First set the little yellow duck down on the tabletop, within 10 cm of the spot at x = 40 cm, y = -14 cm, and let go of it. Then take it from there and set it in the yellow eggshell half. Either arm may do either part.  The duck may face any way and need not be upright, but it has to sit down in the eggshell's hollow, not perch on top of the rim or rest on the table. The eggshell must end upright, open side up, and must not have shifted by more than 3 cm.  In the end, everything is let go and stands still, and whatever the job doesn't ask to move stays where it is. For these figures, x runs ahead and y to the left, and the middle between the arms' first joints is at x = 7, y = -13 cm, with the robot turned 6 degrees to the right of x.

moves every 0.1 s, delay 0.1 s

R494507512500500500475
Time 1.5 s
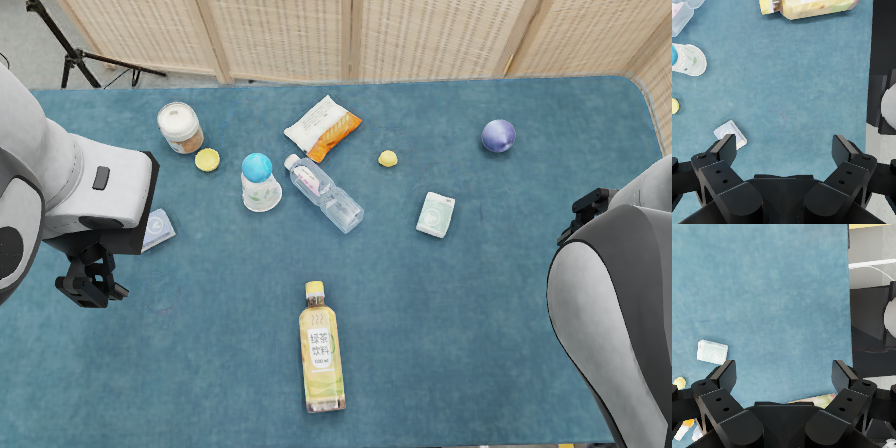C568 R562633285498600501488501401085e550551166 L436638296503600498495499400085e425551179

R489513525500499500475
R488514526500499500478
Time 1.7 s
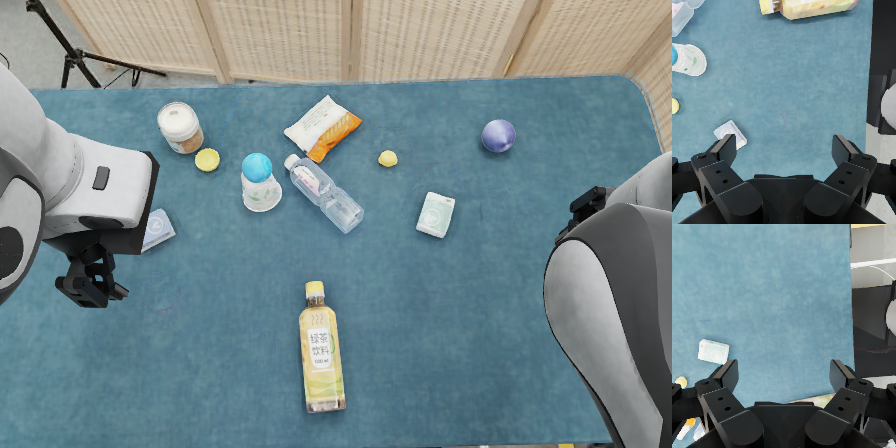C568 R560635289499600502488502401071e550550170 L436638296503600498495499400085e425551179

R489513526499499500489
R489511525
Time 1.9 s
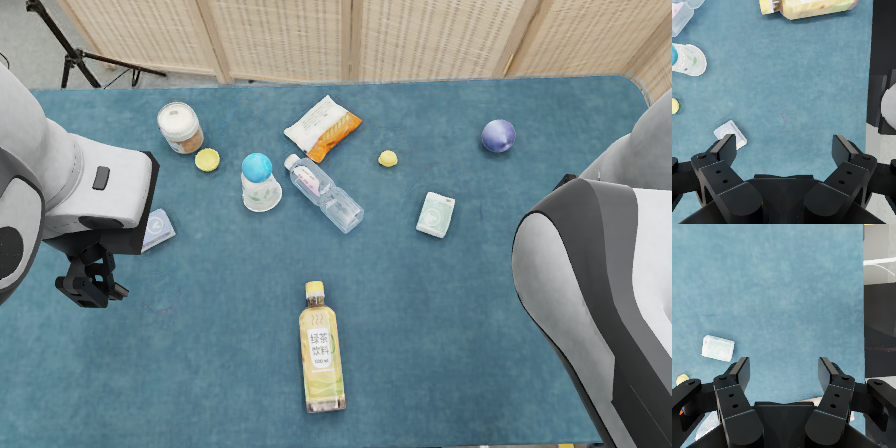C568 R558638294499600501489501401060e551547176 L436638296503600498495499400085e425551179

R485516531500498500500
R490513522
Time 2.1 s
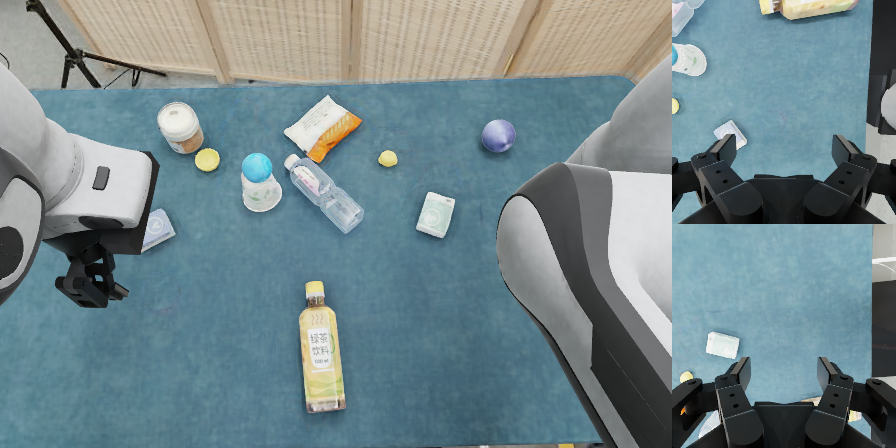C568 R555641300499600501490501400060e551545183 L436638296503600498495499400085e425551179

R491510520500499500500
R489510523500498500500
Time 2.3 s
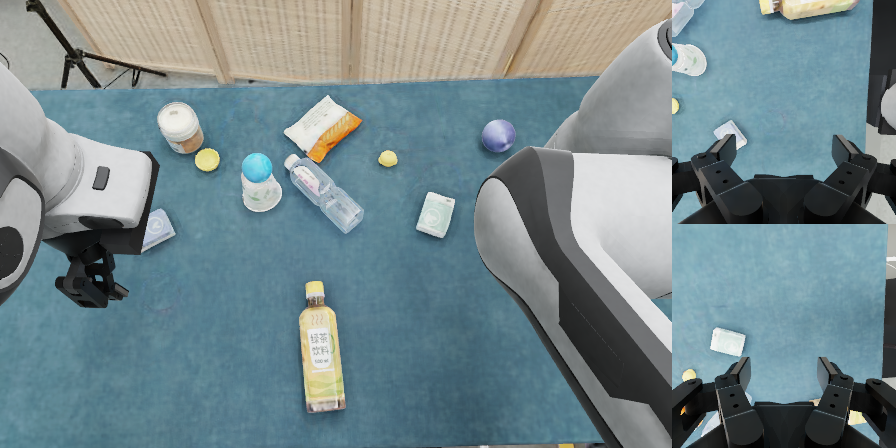C568 R554643303499600501491501400060e551544188 L436638296503600498495499400085e425551179

R485518532
R491514523
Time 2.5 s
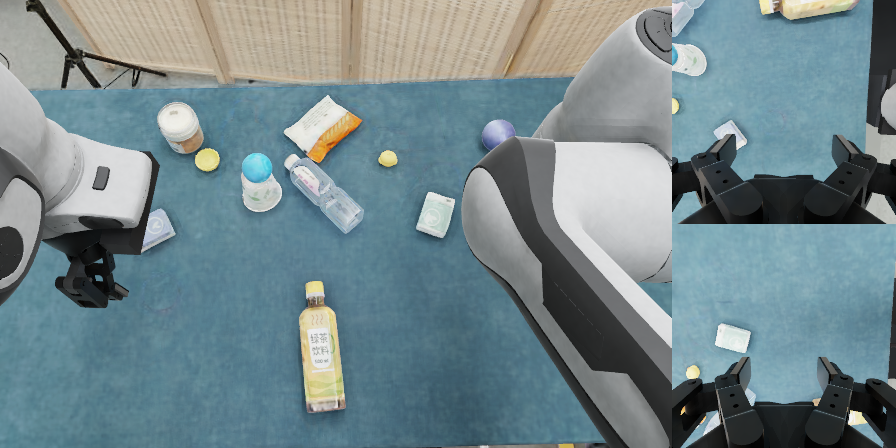C568 R550647309499600501493501400060e551543195 L436638296503600498495499400085e425551179

R492510520500499500500
R489510523500498500500
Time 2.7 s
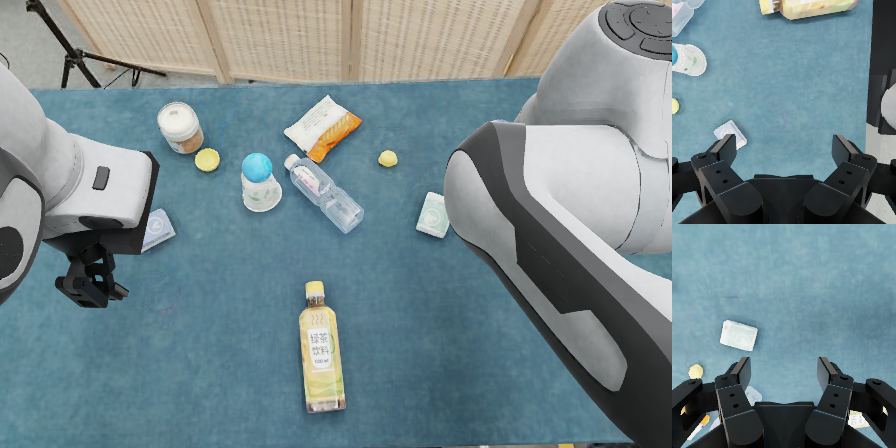C568 R549648312499600501493501400060e552543201 L436638296503600498495499400085e425551179

R485519531500497500500
R491515523
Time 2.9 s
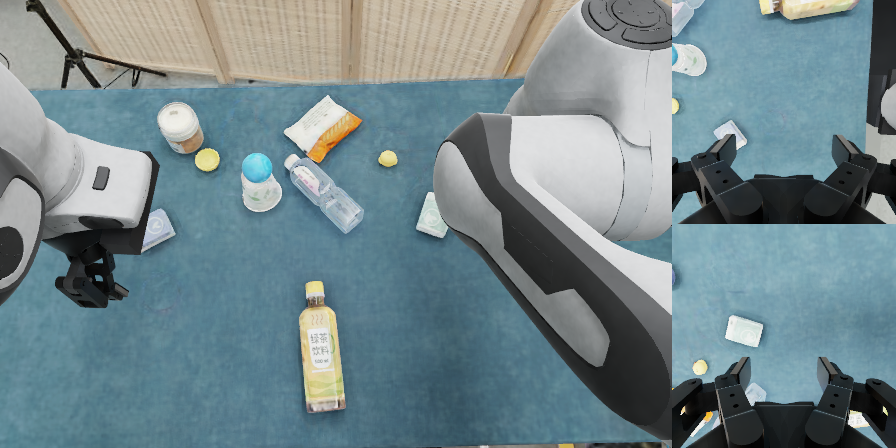C568 R546652319498600501495501400060e552543207 L436638296503600498495499400085e425551179

R493510520500499499500
R490510522
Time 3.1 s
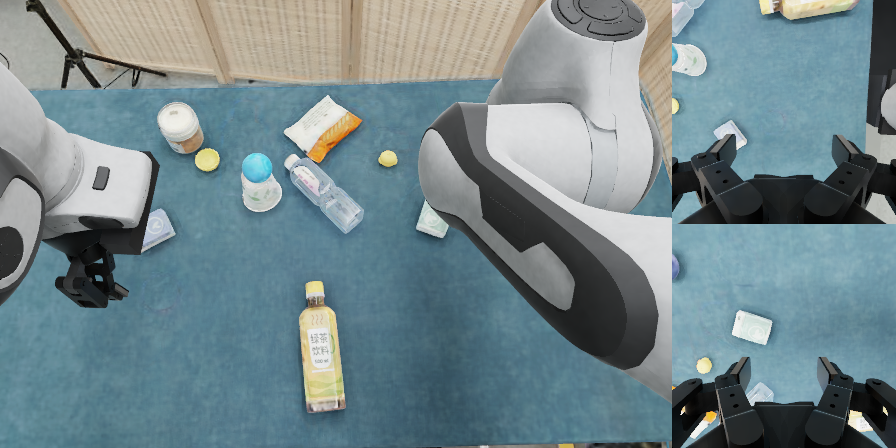C568 R545654322499600501496501400060e552544213 L436638296503600498495499400085e425551179

R485519531499498499500
R491516522
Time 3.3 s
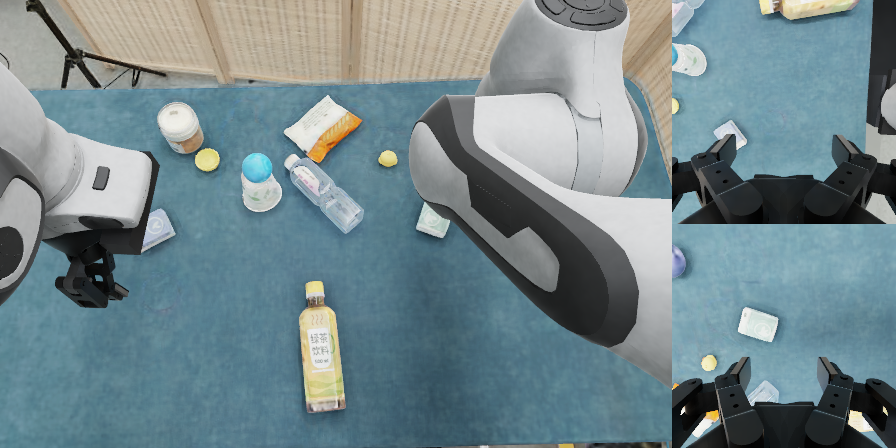C568 R542658328499600500497500400060e551545219 L436638296503600498495499400085e425551179

R493511520500499500500
R491511522500498500500
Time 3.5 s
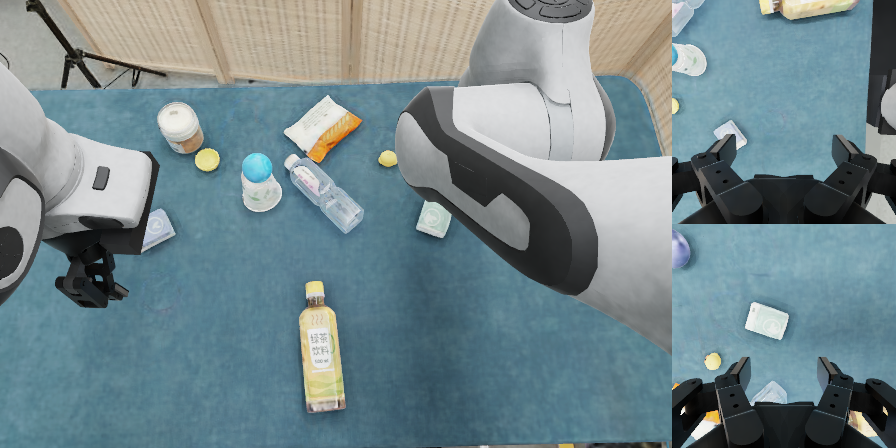C568 R541659331499600500497500400060e551546224 L436638296503600498495499400085e425551179

R486520530
R491517522
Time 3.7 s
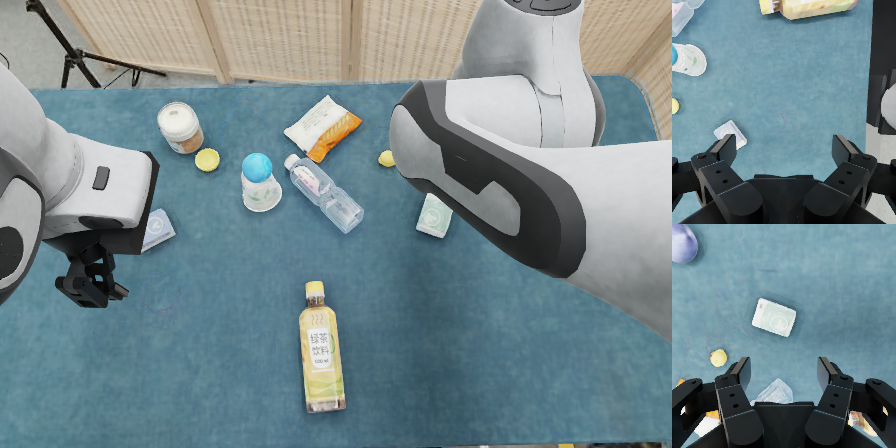C568 R538664337499600500499500400060e551548230 L436638296503600498495499400085e425551179

R492512520500498499500
R491512521
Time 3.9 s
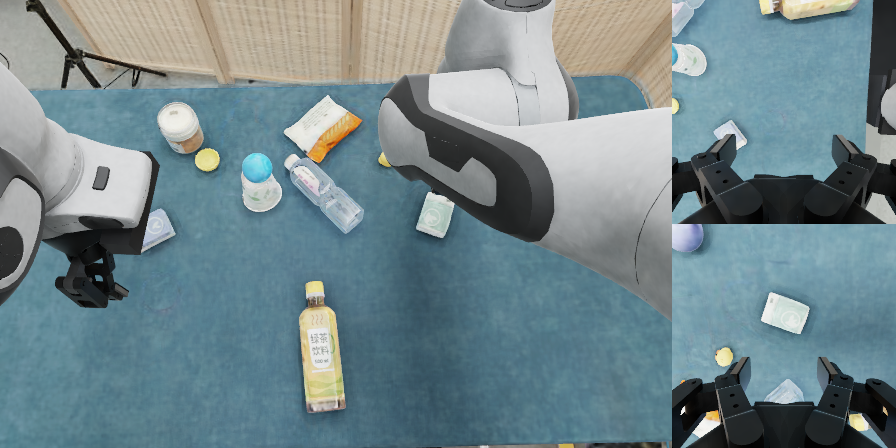C568 R537666340499600500500500400060e551550235 L436638296503600498495499400085e425551179

R486521529500498499500
R492518521
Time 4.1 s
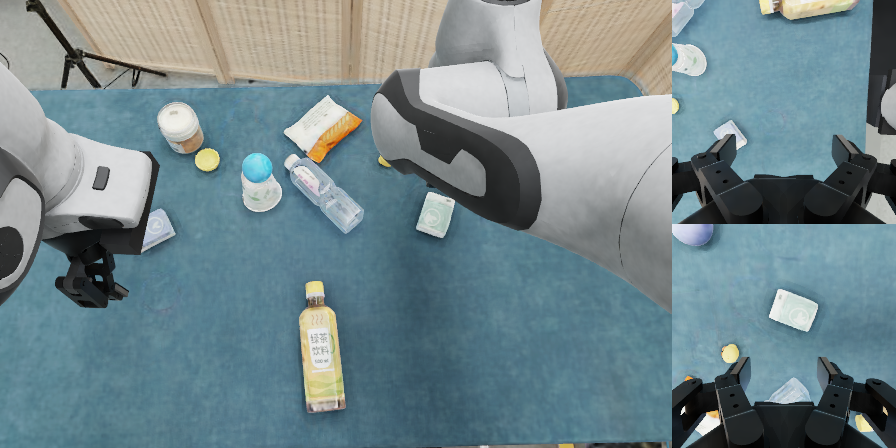C568 R533670346500600500501500400060e550552240 L436638296503600498495499400085e425551179

R493513520500499500500
R491513521500498500500
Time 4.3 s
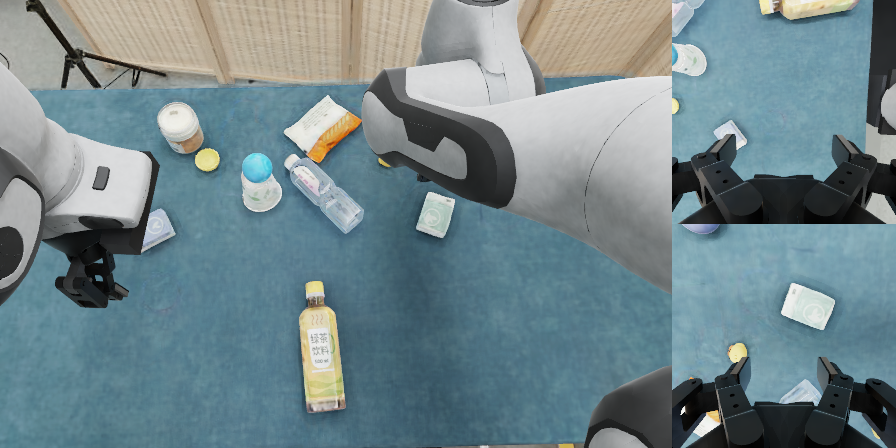C568 R533672349500600500502500400060e550555245 L436638296503600498495499400085e425551179

R487523528
R491519519
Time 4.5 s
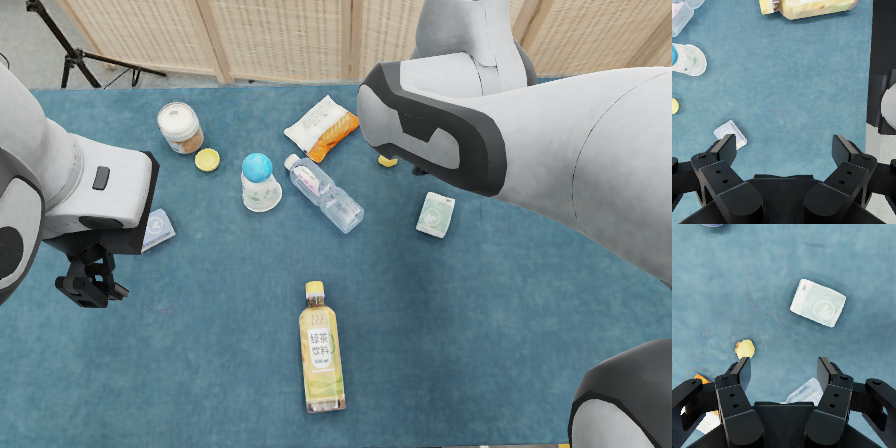C568 R530677354499600500503500400060e550558250 L436638296503600498495499400085e425551179

R493515518500499499500
R492516520
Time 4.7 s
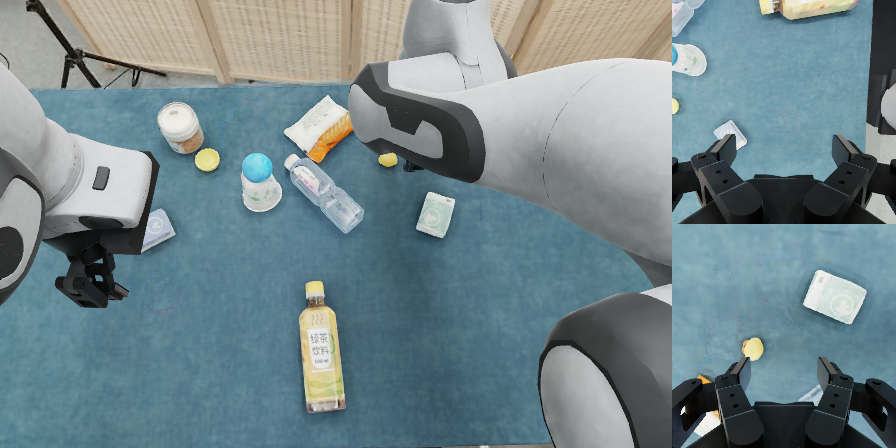C568 R529679357500600500504500400060e549562255 L436638296503600498495499400085e425551179

R489525525
R493521518499499500500
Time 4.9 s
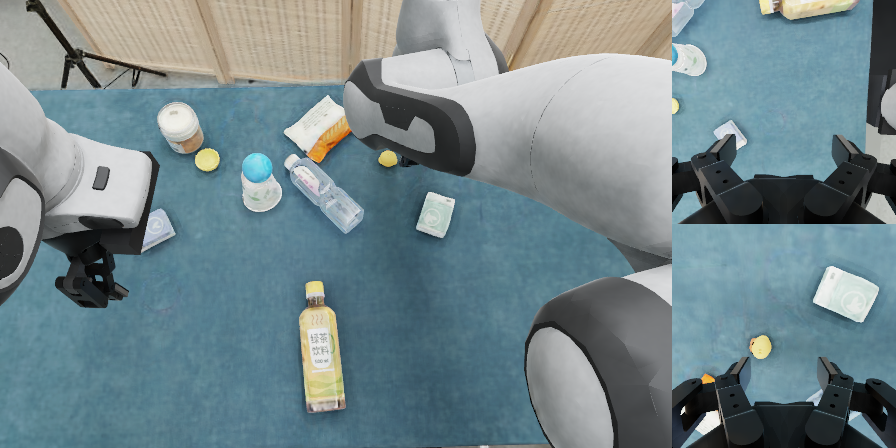C568 R526685362500600500504500400060e548566259 L436638296503600498495499400085e425551179

R497513512
R498511507
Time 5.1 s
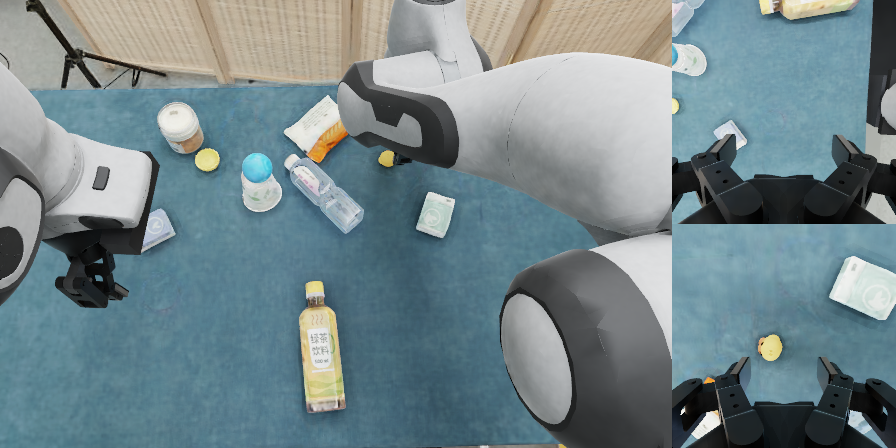C568 R525687364500600500505500400060e548569262 L436638296503600498495499400085e425551179

R497517507
R497516507
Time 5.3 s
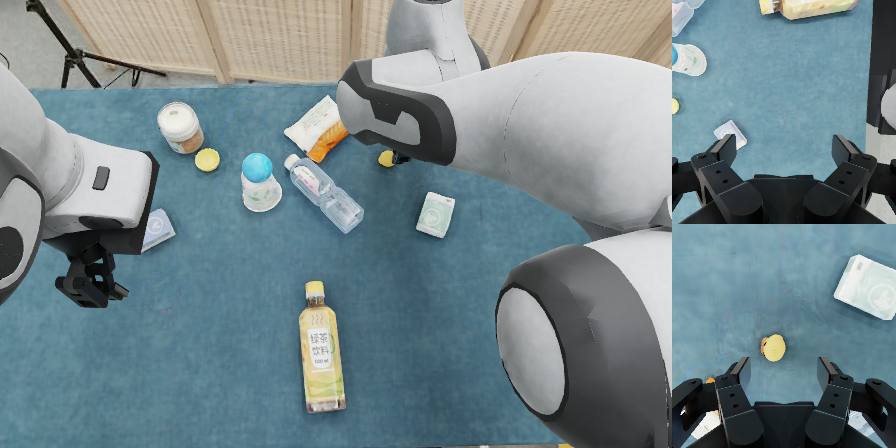C568 R525691366499600499505499400060e547571264 L436638296503600498495499400085e425551179

R498509506
R498506505
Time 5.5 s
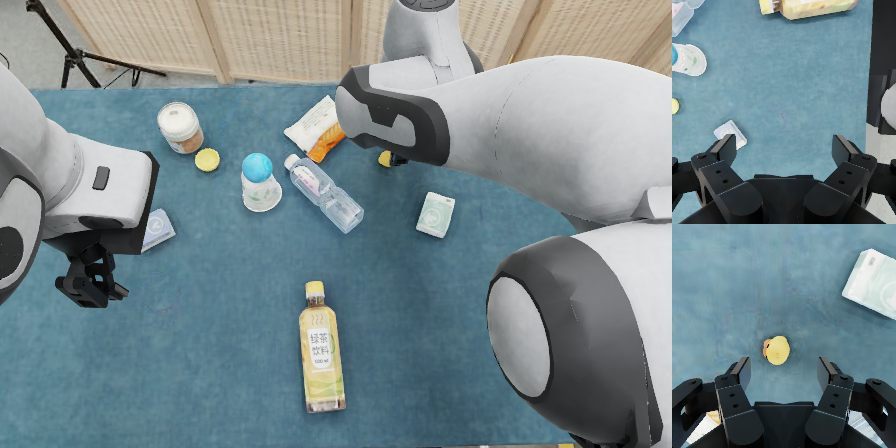C568 R524693367499600499505499400060e547573265 L436638296503600498495499400085e425551179

R499508504
R499509504
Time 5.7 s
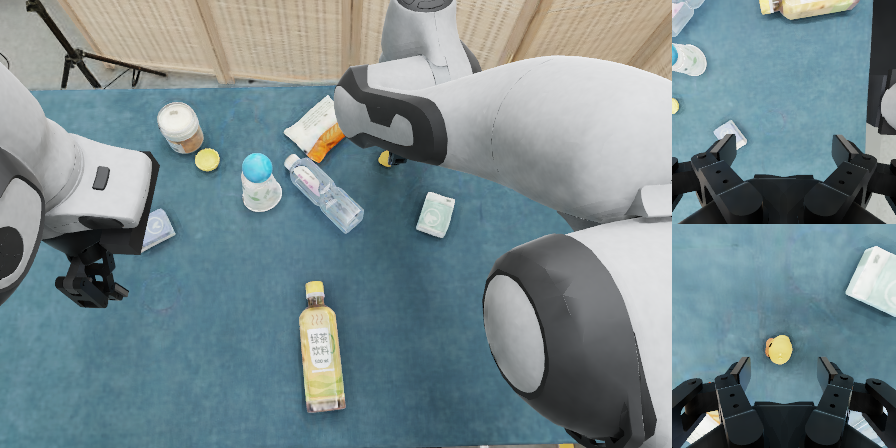C568 R524694367500600499505499400060e547574266 L436638296503600498495499400085e425551179

R499508504
R498507504
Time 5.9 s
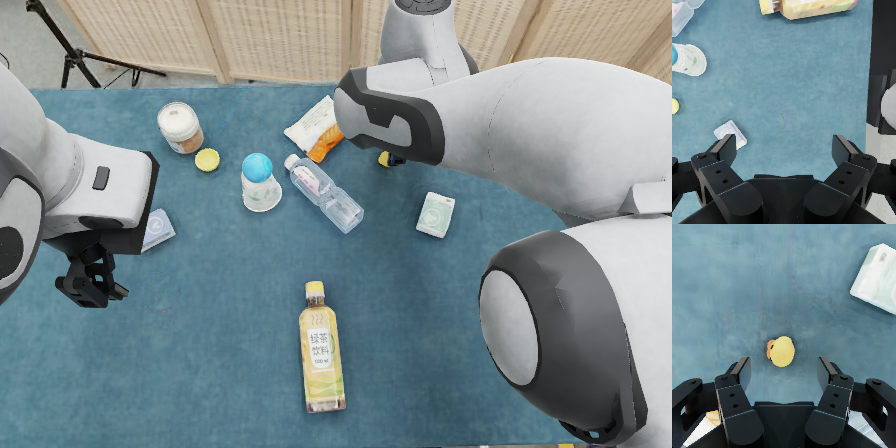C568 R524695368499600499505499400060e547575267 L436638296503600498495499400085e425551179

R499504503
R500502502
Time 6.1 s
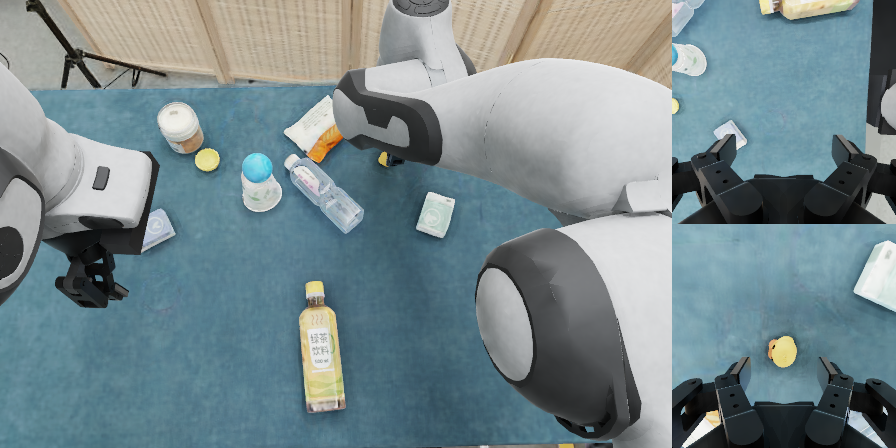C568 R523697368499600499505499400060e546576267 L436638296503600498495499400085e425551179

hold
hold
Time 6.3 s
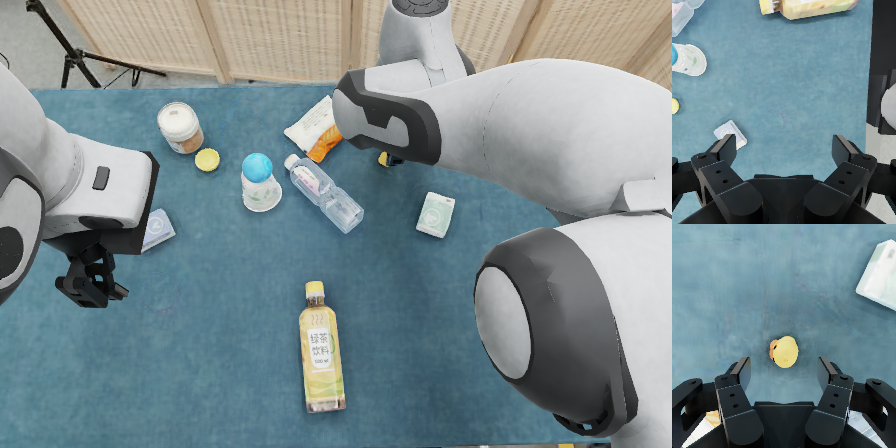C568 R523696369500600499505499400060e546576268 L436638296503600498495499400085e425551179

hold
R500506500
R501511500
R501513500
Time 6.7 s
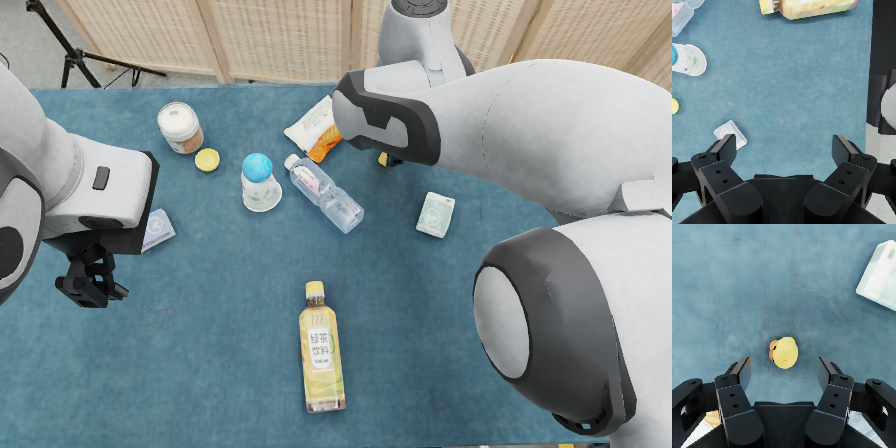C568 R524698368500600499505499400060e546577268 L436638296503600498495499400085e425551179

R501510501
R500507501
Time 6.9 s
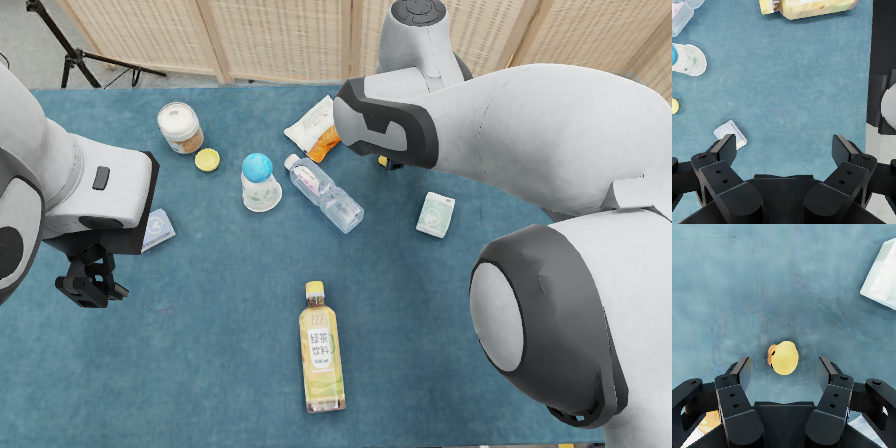C568 R524701368500600499505499400060e546578269 L436638296503600498495499400085e425551179

R500507501
R500509501
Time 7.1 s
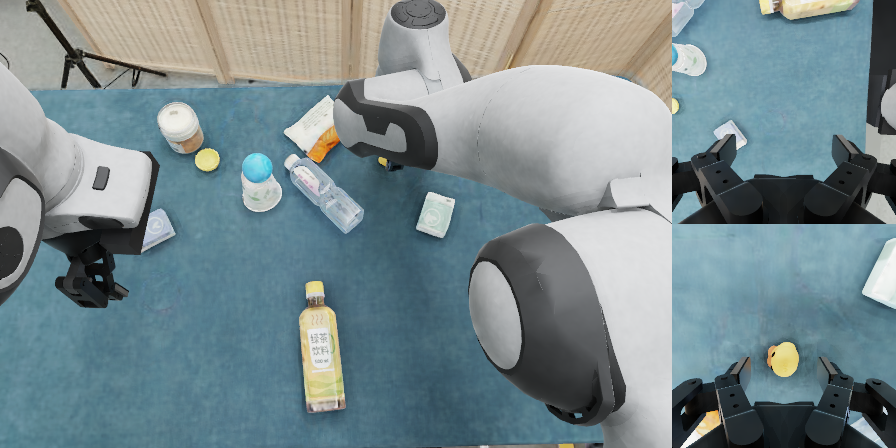C568 R524702368500600499505499400060e546578269 L436638296503600498495499400085e425551179

R500508501
R500504501
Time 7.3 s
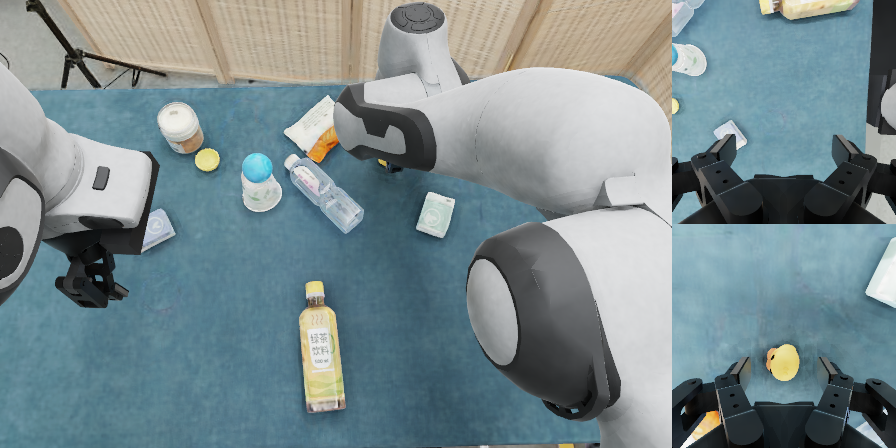C568 R524704368500600499505499400060e546579270 L436638296503600498495499400085e425551179

hold
hold
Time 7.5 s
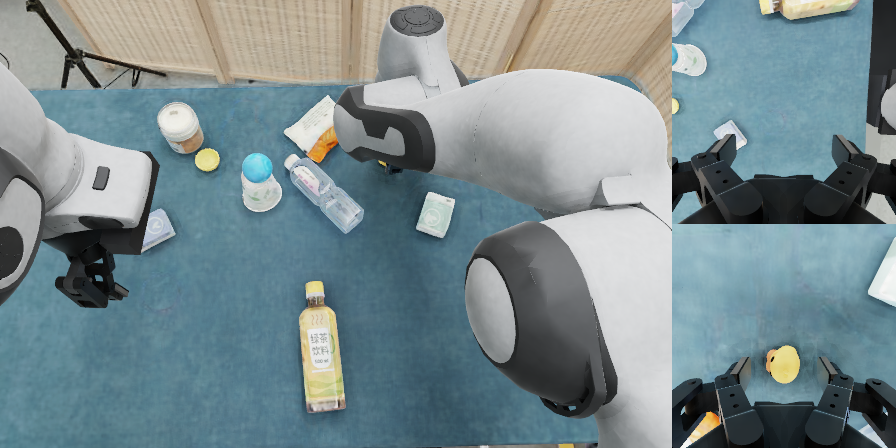C568 R524704368500600499505499400060e546579270 L436638296503600498495499400085e425551179

hold
hold
R500500500500500500460
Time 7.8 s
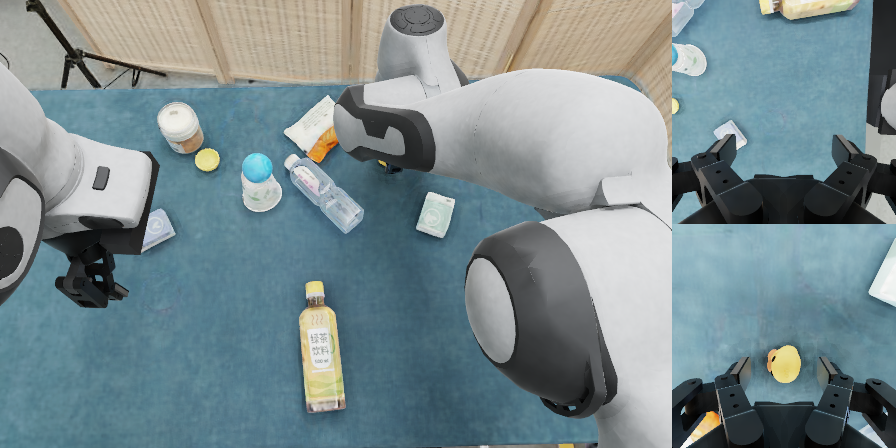C568 R524704368500600499505499400060e546579270 L436638296503600498495499400085e425551179

R500500500500500500460
R500500500500500500460
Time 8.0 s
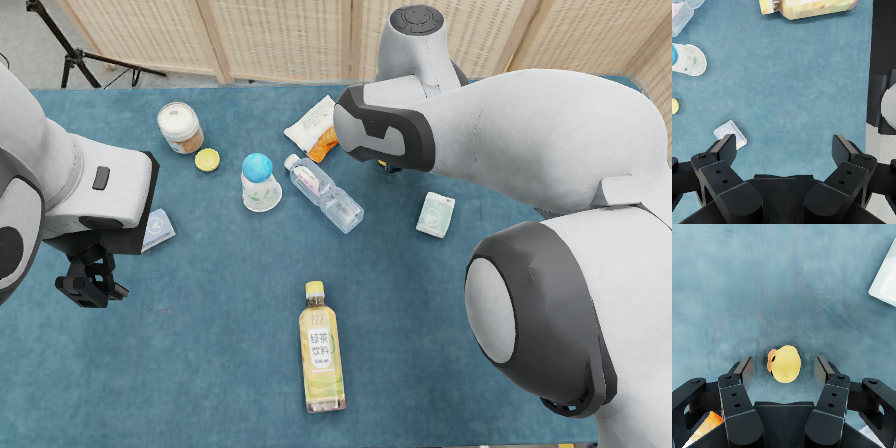C568 R524704368500600499505499400046e546579270 L436638296503600498495499400085e425551179

R500500500500500500460
R500500500500500500464
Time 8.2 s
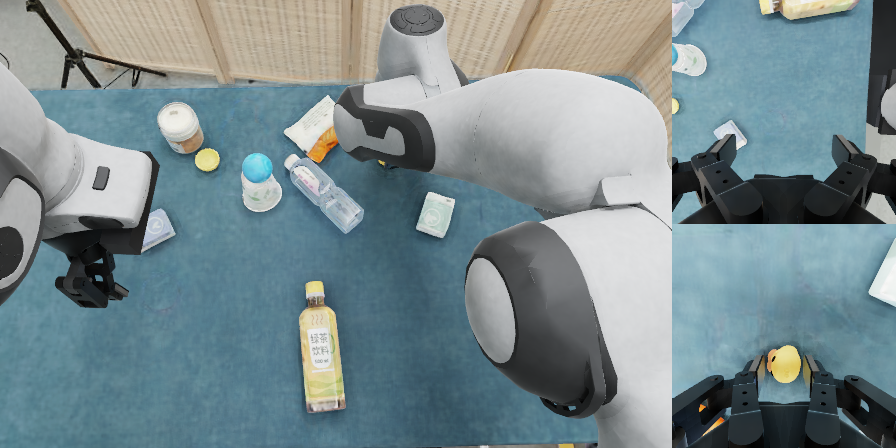C568 R524704368500600499505499400026e546579270 L436638296503600498495499400085e425551179

R500500500500500500474
R500500500500500500480
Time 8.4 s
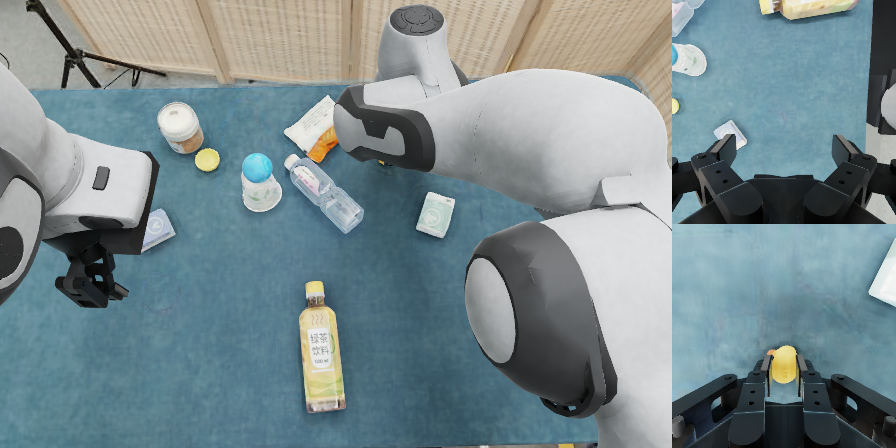C568 R524704368500600499505499400020e546579270 L436638296503600498495499400085e425551179

R500500500500500500480
R500500500500500500480
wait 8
R500492499
R500483499
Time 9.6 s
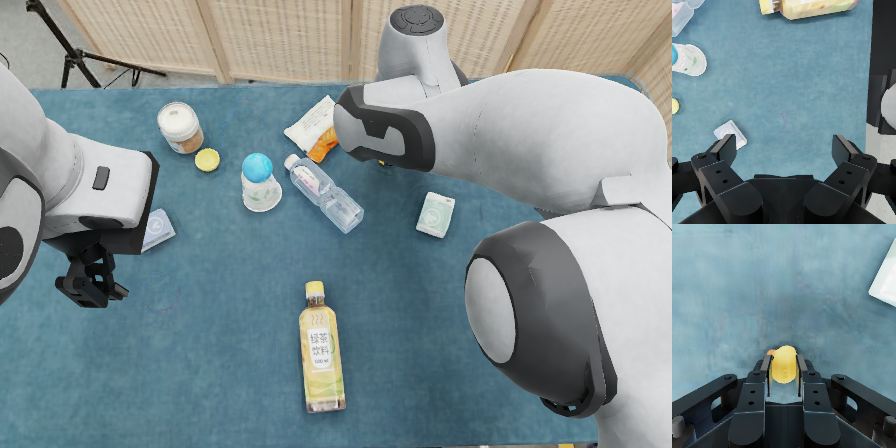C568 R524703369500600499505499400020e546579270 L436638296503600498495499400085e425551179

R498467489
R496459479
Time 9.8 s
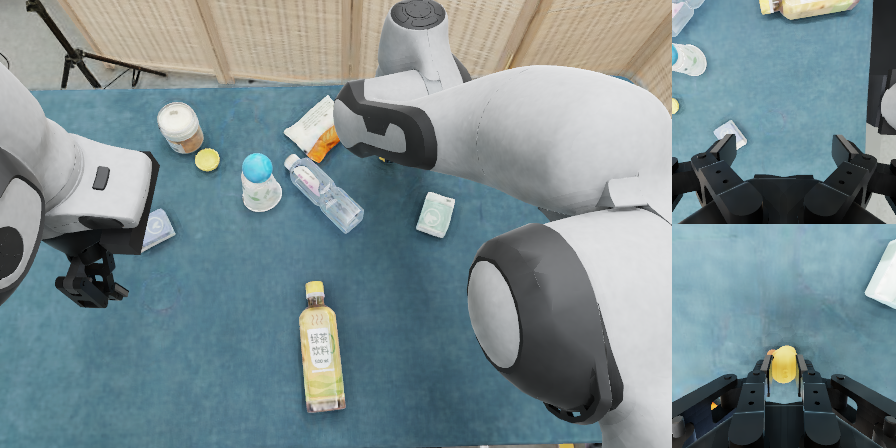C568 R524698368500600500505500400020e546575267 L436638296503600498495499400085e425551179

R494467469
R494480466
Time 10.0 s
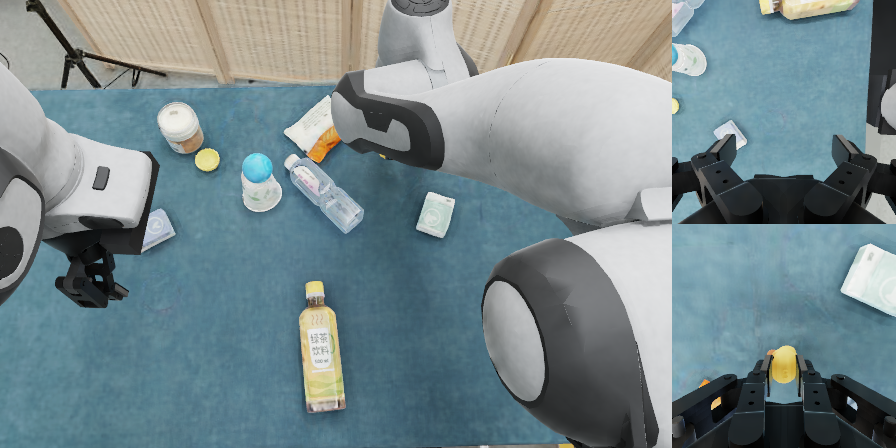C568 R523689362500600499505499400020e546569262 L436638296503600498495499400085e425551179

R493489465
R495492478
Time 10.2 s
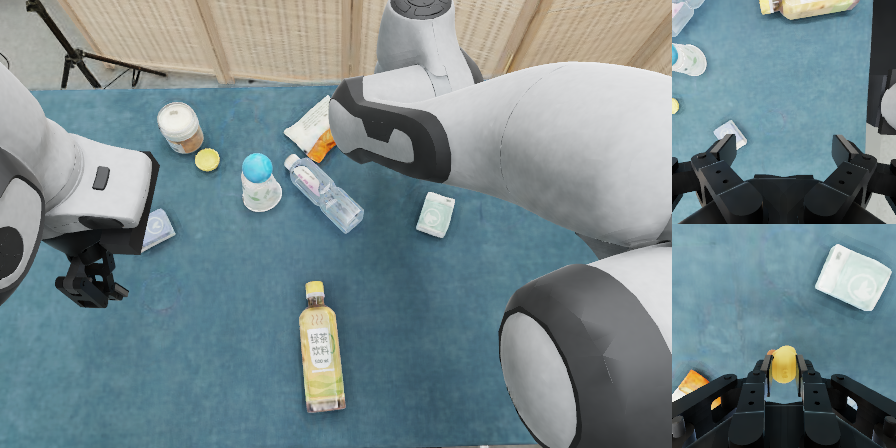C568 R522687355500600499505499400020e546564257 L436638296503600498495499400085e425551179

R495492476
R495496471
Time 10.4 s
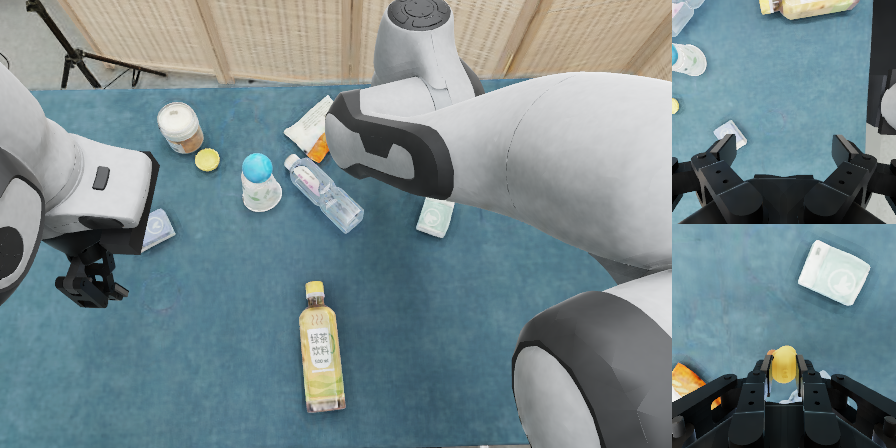C568 R521685352500600499505499400020e546561253 L436638296503600498495499400085e425551179

R492496461
R494494474
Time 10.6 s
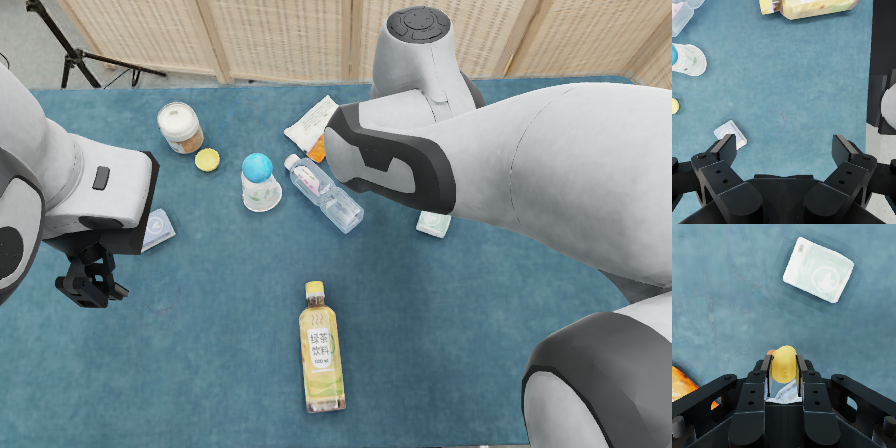C568 R519685344500600499505499400020e546558249 L436638296503600498495499400085e425551179

R495497476
R495500472
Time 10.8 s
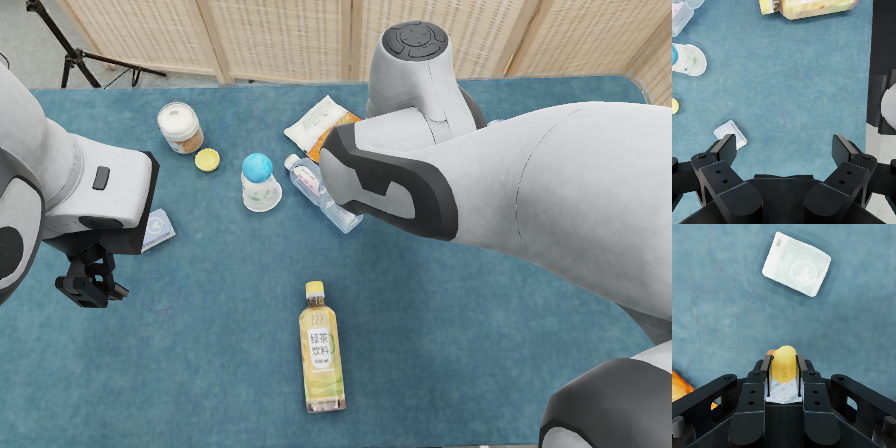C568 R519684340500600499505499400020e546556246 L436638296503600498495499400085e425551179

R492500461
R494497473
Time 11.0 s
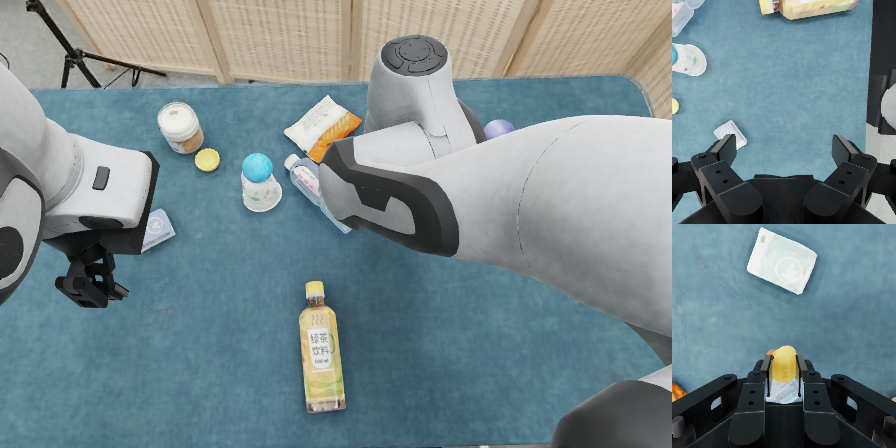C568 R517684332500600499505499400020e546553242 L436638296503600498495499400085e425551179

R495499475
R495502472
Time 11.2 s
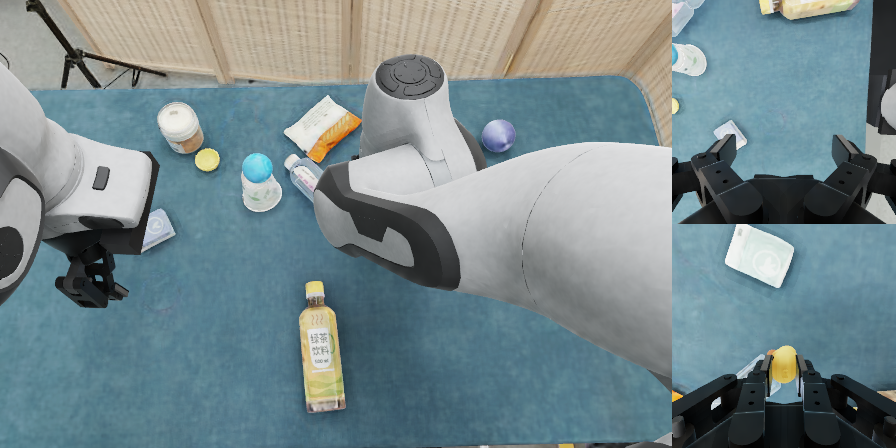C568 R516684329500600499505499400020e546551238 L436638296503600498495499400085e425551179

R492501461
R494499473
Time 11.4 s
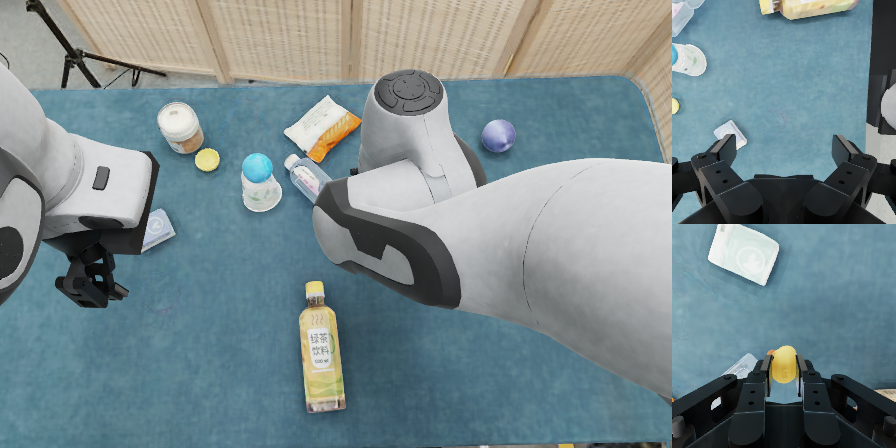C568 R515684321500600499505499400020e546550234 L436638296503600498495499400085e425551179

R496502476
R496506473
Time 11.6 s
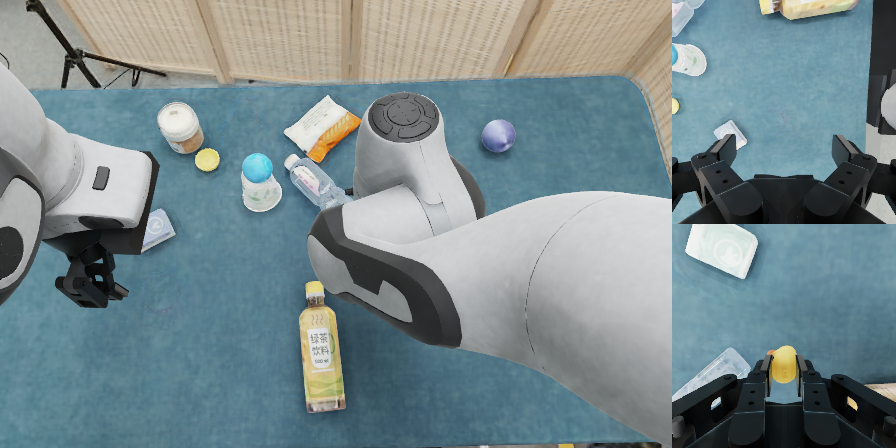C568 R514684317500600499505499400020e545548231 L436638296503600498495499400085e425551179

R493507462
R494502474
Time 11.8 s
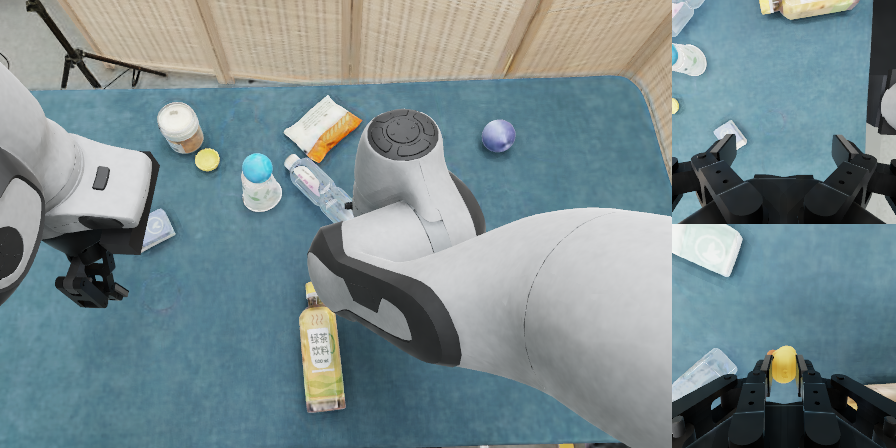C568 R513686309500600499505499400020e545547228 L436638296503600498495499400085e425551179

R496508478
R496516476
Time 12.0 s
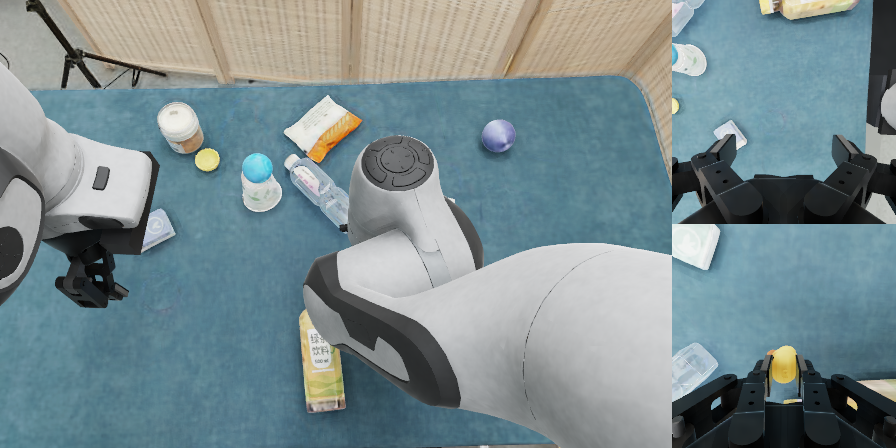C568 R512687306500600499505499400020e545547226 L436638296503600498495499400085e425551179

R493520469
R494513478
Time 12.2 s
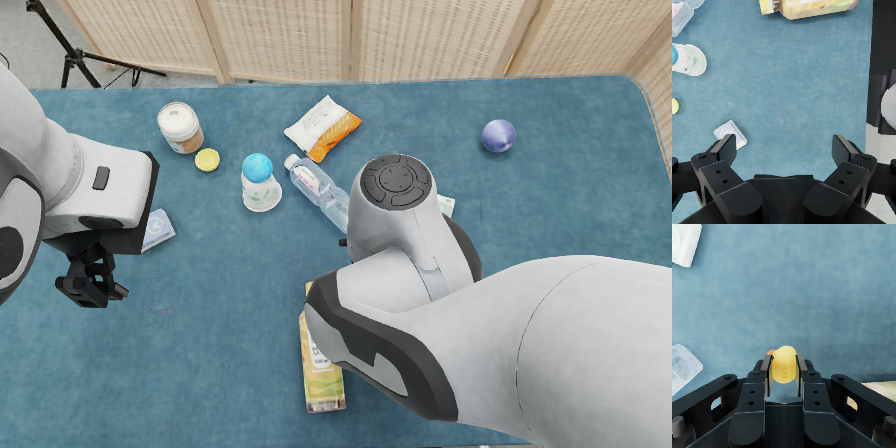C568 R511692299500600499505499400020e545547225 L436638296503600498495499400085e425551179

R498512491
R500515496
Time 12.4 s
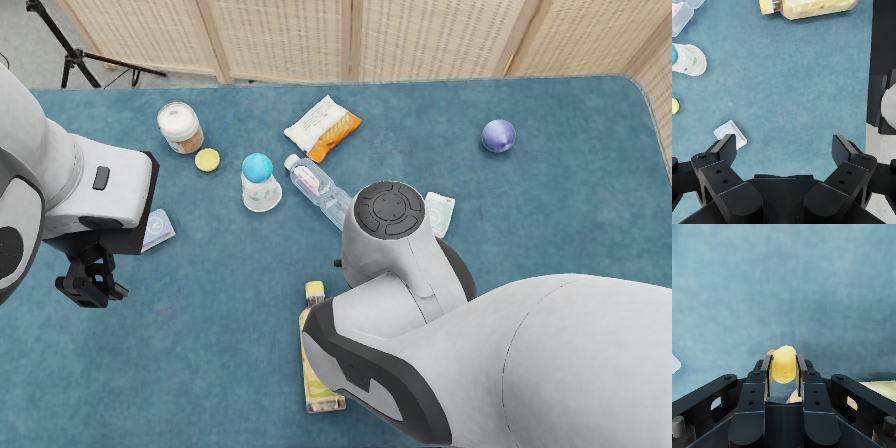C568 R510693297500600499505499400020e544547226 L436638296503600498495499400085e425551179

R500519495
R500515496
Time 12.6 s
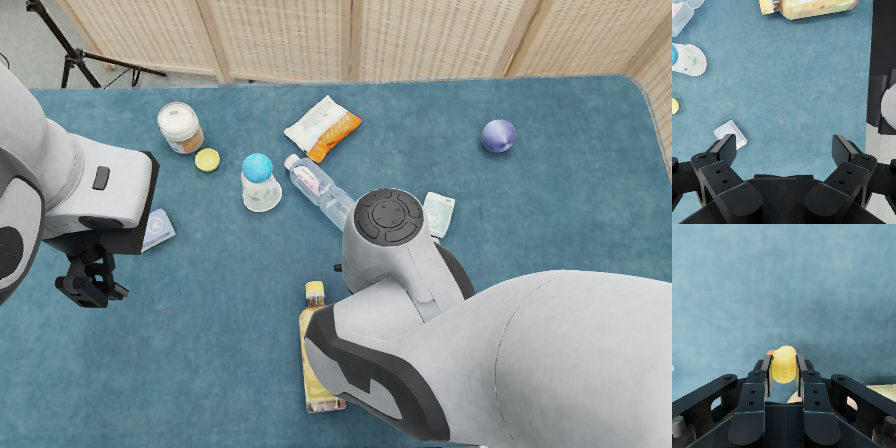C568 R510697295500600499505499400020e544548229 L436638296503600498495499400085e425551179

R500510498
R499508498
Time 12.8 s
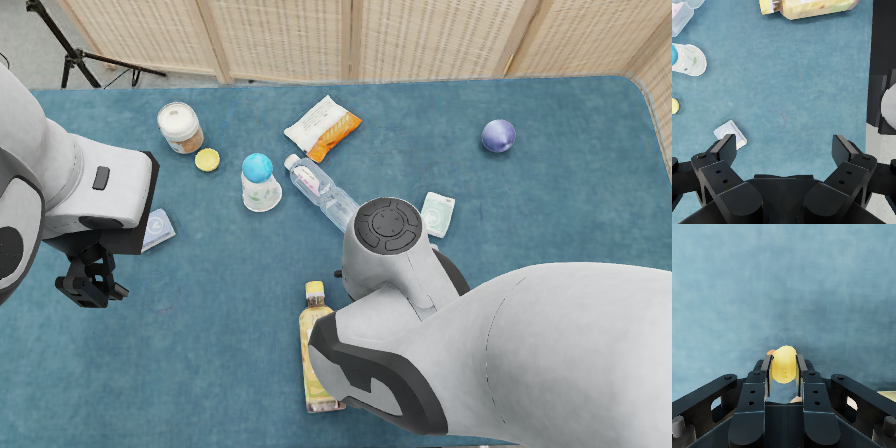C568 R510699295500600499505499400020e543549231 L436638296503600498495499400085e425551179

R499508498
R500507498
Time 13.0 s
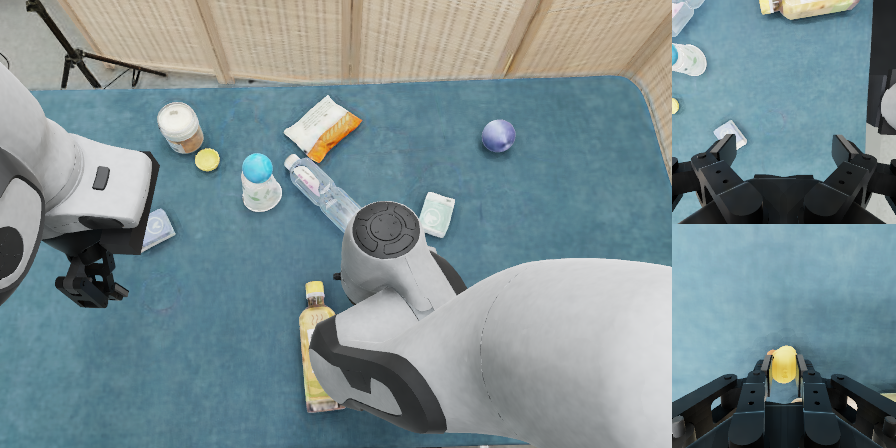C568 R510701295500600499505499400020e543549232 L436638296503600498495499400085e425551179

R500507498
R500508498
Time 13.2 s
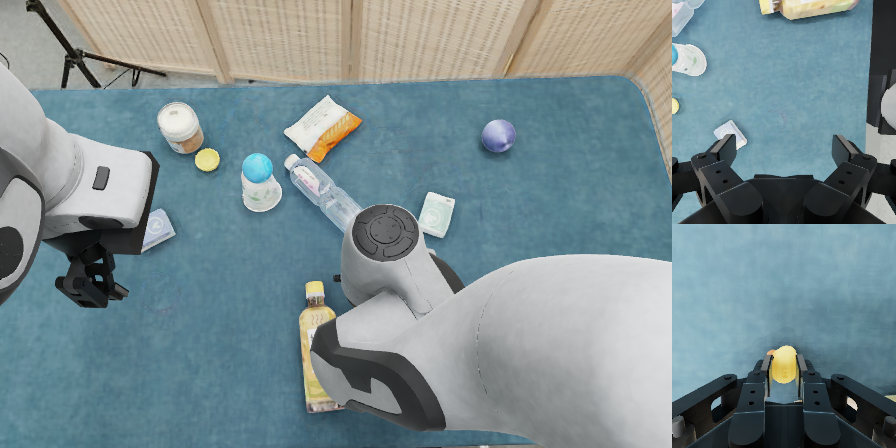C568 R510702294500600499505499400020e543550233 L436638296503600498495499400085e425551179

R500506499
R500502500
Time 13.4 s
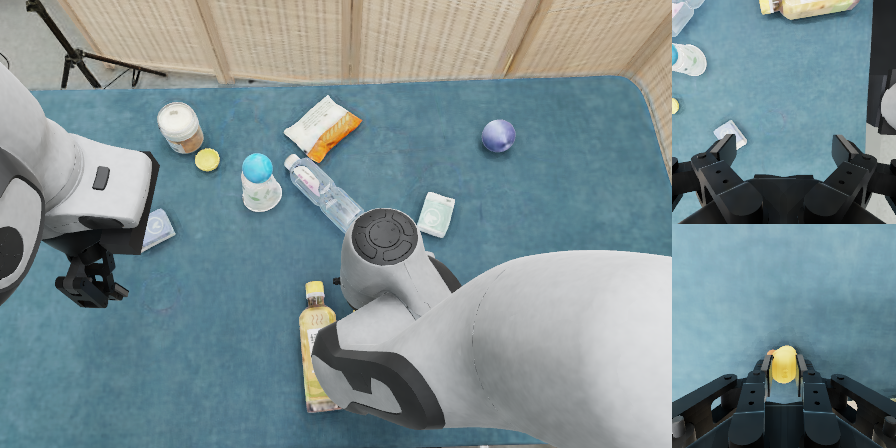C568 R510704294500600499505499400020e542550234 L436638296503600498495499400085e425551179

hold
hold
